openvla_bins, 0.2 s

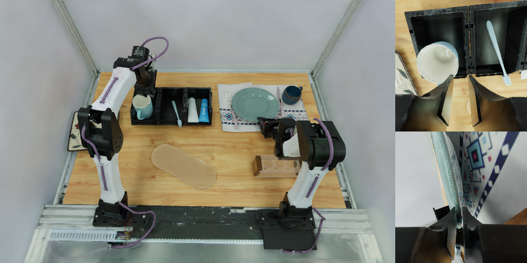R 286 -52 1080, -9 -55 83, 5 83 55, 7. L -202 -160 1006, 7 4 100, 100 7 -7, 25. Camera 947, -1 -51 -86

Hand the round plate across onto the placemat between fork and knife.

128 128 128 128 128 127 0 128 128 128 127 128 128 72
